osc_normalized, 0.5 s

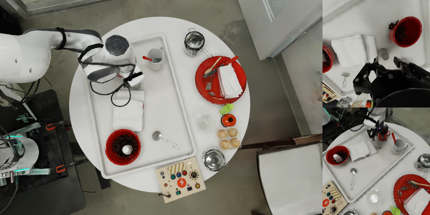R 585 144 105, 2 3 -100, 51 86 3, 56. Camera 595 -213 1032, 7 20 -98, 94 -35 0

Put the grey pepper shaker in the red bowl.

[0.025, 0.055, -0.004, -0.005, -0.008, 0.026, -0.33]
